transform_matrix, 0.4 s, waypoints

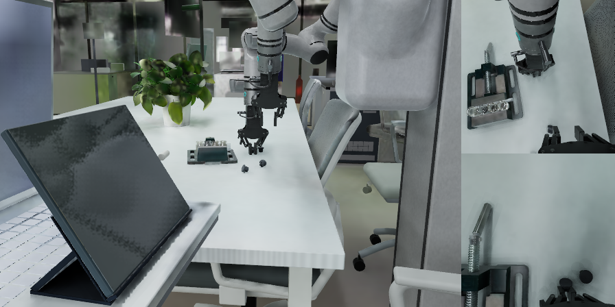R 283 -251 12, 0 0 -100, -97 -24 0, 10. L 236 -102 126, 0 -35 -94, -100 -1 0, 29. Camera 207 1005 283, 11 -97 -22, -99 -11 0
right matrix: 0.242 -0.970 0.003 0.283 -0.970 -0.242 0.002 -0.251 -0.001 -0.004 -1.000 0.012; gripper: 0.010
left matrix: 0.008 -1.000 0.003 0.236 -0.938 -0.008 -0.346 -0.102 0.346 0.000 -0.938 0.126; gripper: 0.029

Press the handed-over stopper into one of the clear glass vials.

right matrix: 0.241 -0.970 0.003 0.283 -0.970 -0.241 0.002 -0.251 -0.001 -0.004 -1.000 0.020; gripper: 0.000
left matrix: 0.007 -1.000 0.004 0.236 -0.938 -0.008 -0.347 -0.102 0.347 -0.002 -0.938 0.126; gripper: 0.031
